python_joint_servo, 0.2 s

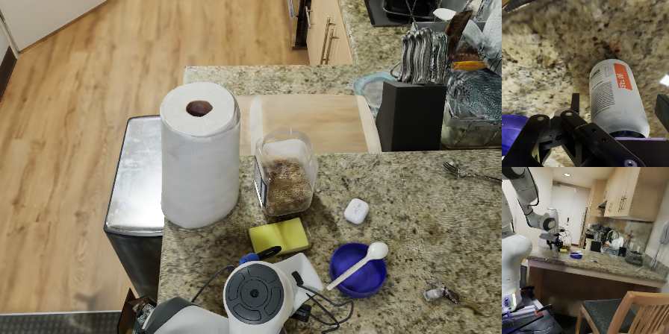R joints 18 -24 8 -160 6 157 -5, 408 185 57, 30 14 -94, -41 91 0, 75. Camera 134 7 903, 46 40 -80, 66 -75 1
arm.servo_j([0.313, -0.416, 0.135, -2.796, 0.109, 2.736, -0.088])
arm.gripper.move(0.075)

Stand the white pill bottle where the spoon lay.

arm.servo_j([0.309, -0.426, 0.133, -2.795, 0.108, 2.736, -0.093])
arm.gripper.move(0.080)
